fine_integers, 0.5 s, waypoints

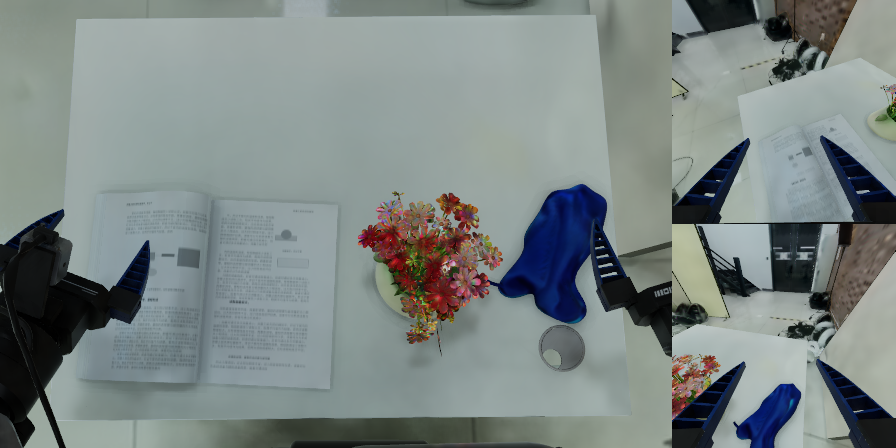R 338 -326 242, 93 24 -28, 25 -97 2, 102. L 334 291 221, 78 -29 -55, -36 -93 -2, 102. Camera 172 23 1043, 21 0 -98, -2 -100 0
33784,-32571,24200,-23866,-3186,-17926,10220,33446,29060,22058,25841,-4942,14032,10220

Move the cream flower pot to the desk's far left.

33784,-32571,24200,-23866,-3186,-17926,10220,28641,12624,13702,20309,-10529,12821,10220
